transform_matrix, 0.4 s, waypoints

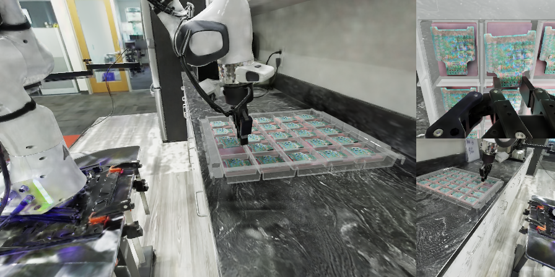R 532 -27 55, 12 -2 -99, 9 100 -1, 30. Camera 334 -521 324, 17 88 -45, 98 -21 -3
matrix: -0.989 0.090 0.117 0.532 0.089 0.996 -0.016 -0.027 -0.118 -0.005 -0.993 0.055; gripper: 0.030

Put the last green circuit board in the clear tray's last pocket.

matrix: -0.982 0.160 0.100 0.533 0.155 0.986 -0.055 -0.027 -0.107 -0.039 -0.993 0.053; gripper: 0.000
